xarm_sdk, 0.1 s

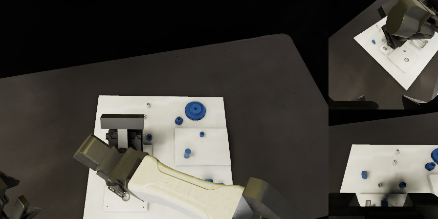R 388 34 40, 70 -18 -70, -25 -97 0, 28. L 298 252 170, 38 -62 -69, -86 -52 0, 74. Camera 141 20 744, 44 -14 -89, -25 -97 3
right.set_servo_cartesian([387.6, 33.7, 39.7, 180.0, -45.9, -14.3])
right.set_gripper_position(316)
left.set_servo_cartesian([298.2, 252.2, 169.6, 179.7, -46.7, -58.6])
left.set_gripper_position(850)

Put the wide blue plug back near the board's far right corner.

right.set_servo_cartesian([387.6, 30.9, 33.3, 179.5, -45.4, -13.9])
right.set_gripper_position(314)
left.set_servo_cartesian([298.3, 252.2, 169.8, 179.8, -46.8, -58.7])
